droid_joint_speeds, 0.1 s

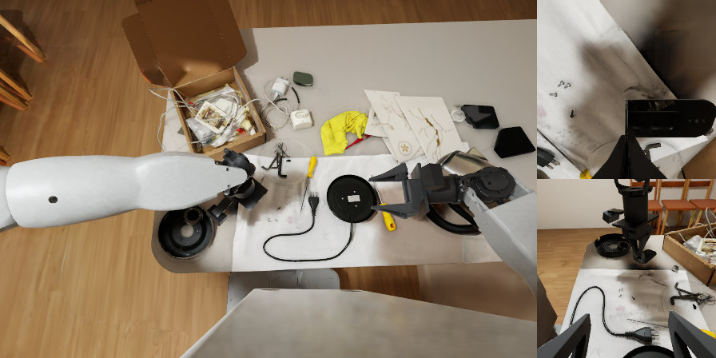R joints 23 -47 4 115 -26 2 68, 330 -170 219, 0 97 -25, 100 0 0, 60. L joints 56 53 -99 -120 -71 -48 52, 360 122 97, 8 -6 -99, 66 75 1, 2. Torso joints -236. Base. Head 0 70. Camera 161 61 781, 34 1 -94, 1 -100 -1

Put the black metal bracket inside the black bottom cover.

[0.00, 0.00, 0.00, 0.00, 0.00, 0.00, 0.00, 0.33, -0.27, 0.34, 0.13, -0.24, -0.01, 0.10, 0.05, 1.00, 0.000, 0.000, 0.000, 0.00, 0.00, 0.00]
